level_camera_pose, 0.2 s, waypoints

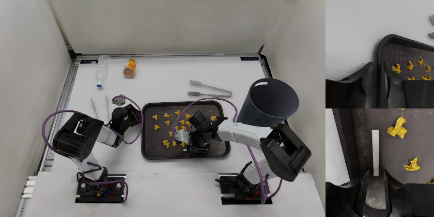R 143 925 341, -34 94 -1, -3 0 100, 24. L -134 911 520, 29 44 85, 80 -60 3, 24. Camera 945, -2 86 52, 100 2 0
R536731335466594499497500600024 L466728380529544585580440503024

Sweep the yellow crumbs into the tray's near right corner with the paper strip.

L466728380529544585580440504023
